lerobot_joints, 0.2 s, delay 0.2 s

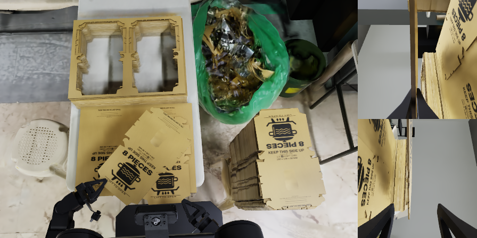R joints 32 39 43 -114 88 -24 13, 148 -75 172, 75 66 0, 0 0 100, 52. L joints -30 -32 1 99 -60 20 52, 240 226 155, 55 -83 -2, -2 1 -100, 4. Camera 80 -48 1324, 32 -2 -95, -4 -100 0
{"right_j1.pos": 32.3, "right_j2.pos": 38.9, "right_j3.pos": 43.0, "right_j4.pos": -114.3, "right_j5.pos": 88.2, "right_j6.pos": -24.3, "right_j7.pos": 13.2, "right_grip.pos": 52, "left_j1.pos": -29.5, "left_j2.pos": -31.5, "left_j3.pos": 0.9, "left_j4.pos": 99.2, "left_j5.pos": -60.4, "left_j6.pos": 20.0, "left_j7.pos": 52.4, "left_grip.pos": 4}

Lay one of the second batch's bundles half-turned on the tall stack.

{"right_j1.pos": 32.3, "right_j2.pos": 38.9, "right_j3.pos": 43.0, "right_j4.pos": -114.3, "right_j5.pos": 88.2, "right_j6.pos": -24.3, "right_j7.pos": 13.2, "right_grip.pos": 52, "left_j1.pos": -21.5, "left_j2.pos": -36.1, "left_j3.pos": -5.5, "left_j4.pos": 98.2, "left_j5.pos": -57.1, "left_j6.pos": 17.8, "left_j7.pos": 63.7, "left_grip.pos": 0}
